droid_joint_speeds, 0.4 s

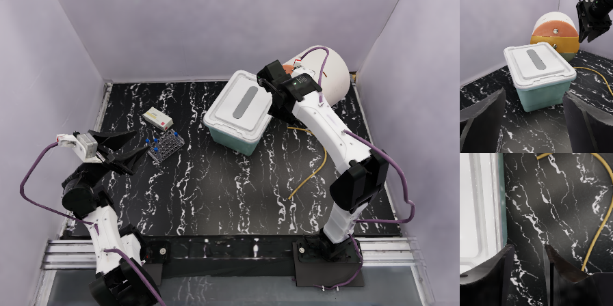R joints 30 101 106 -71 31 53, 368 -165 246, 57 -27 -78, -47 -88 -4, 31. L joints 34 41 23 71 73 -52, 213 245 344, 67 -70 25, -73 -69 0, 58. Camera -179 -1 949, 50 1 -86, 0 -100 -1

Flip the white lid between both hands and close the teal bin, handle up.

done
